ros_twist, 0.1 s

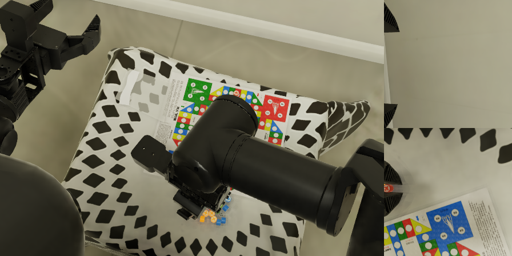R 295 -92 17, 0 0 -100, 94 -34 0, 10. L 578 218 184, 95 -14 -27, -15 -99 0, 94. Camera 95 -131 967, 35 9 -93, 25 -97 0

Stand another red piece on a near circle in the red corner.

right_twist: {linear: {x: -0.001, y: -0.003, z: 0.049}, angular: {x: 0.00, y: 0.00, z: 0.00}}
right_gripper: {position: 0.004}
left_twist: {linear: {x: 0.000, y: 0.000, z: 0.000}, angular: {x: 0.00, y: 0.00, z: 0.00}}
left_gripper: {position: 0.094}
